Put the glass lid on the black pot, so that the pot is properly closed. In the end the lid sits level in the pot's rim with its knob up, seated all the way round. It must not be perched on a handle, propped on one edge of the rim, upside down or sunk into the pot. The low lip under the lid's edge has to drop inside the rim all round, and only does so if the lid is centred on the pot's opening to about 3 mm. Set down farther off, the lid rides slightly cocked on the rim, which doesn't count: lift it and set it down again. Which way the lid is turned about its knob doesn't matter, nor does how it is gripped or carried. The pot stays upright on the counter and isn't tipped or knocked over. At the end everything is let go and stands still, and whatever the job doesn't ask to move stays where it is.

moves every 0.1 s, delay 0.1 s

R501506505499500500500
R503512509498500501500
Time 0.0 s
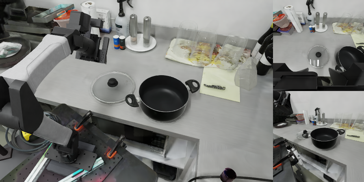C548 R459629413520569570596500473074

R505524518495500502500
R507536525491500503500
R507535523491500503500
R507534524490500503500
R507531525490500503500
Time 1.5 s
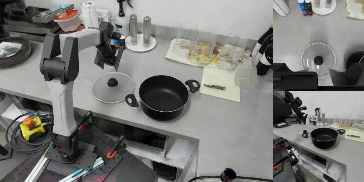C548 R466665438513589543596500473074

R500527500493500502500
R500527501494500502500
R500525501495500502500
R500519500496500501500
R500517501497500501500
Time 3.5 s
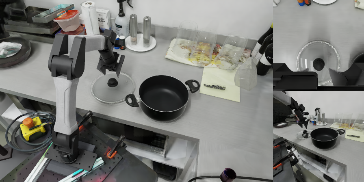C548 R466677440511592538596500473074

R500501498
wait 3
R500504500
R499509501
R500515501
R500517501
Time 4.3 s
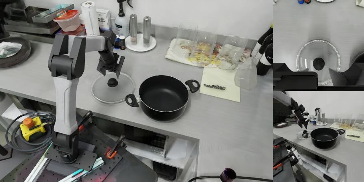C548 R466678439511592537596500473074

R500515502
R501512503
R501509505
R501508505
R501510504
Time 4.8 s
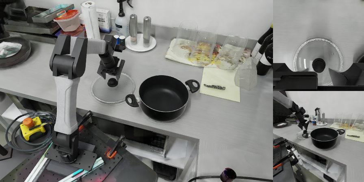C548 R466683439511593536596500473074

R500510503
R500509503
R500507503
R501504503
R500503503
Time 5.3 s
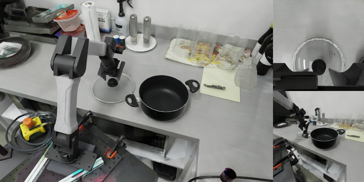C548 R466686439511593536596500473074

R500502503
R500502502
R500502502
R500502501
hold
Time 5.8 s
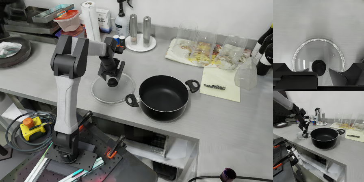C548 R466686439511592537596500473074

hold
hold
R500500501500500500460
R500500500500500500460
R500500500500500500460
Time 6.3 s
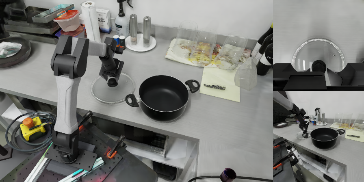C548 R466687440511592537596499473042

R500499500500500500460
R500499500500500500460
R500499500500500500460
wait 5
R501490504502500500490
R502480508504500499490
R502461508504501499490
R502441507503501499490
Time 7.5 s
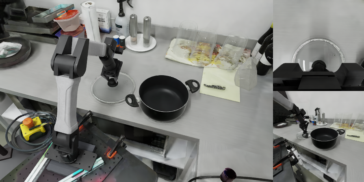C548 R466686439511592537596499473042

R503420508504503499490
R504426512507502498490
R503417511509504497490
R506411503508508497490
R505422500507507497490
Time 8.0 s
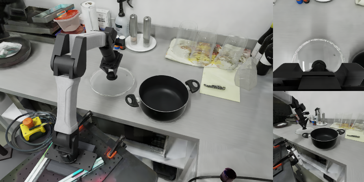C548 R466673440510594533595500470042

R510413499508510496490
R521425491508511496490
R532433484506513497490
R542444479506514496490
R535454481506511496490
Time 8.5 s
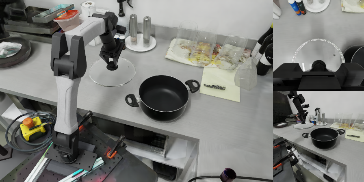C548 R472655438514594531591501458042

R535460482507511495490
R534462484508510495490
R538462484509511495490
R531462488510509495490
R536462486510510494490
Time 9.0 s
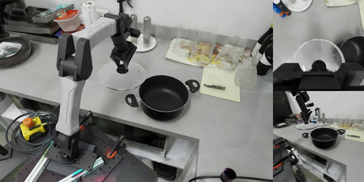C548 R484655431517595526585499447042

R537462486510510494490
R541462484509511494490
R533462488509509494490
R536462488509509493490
R538465490509509493490
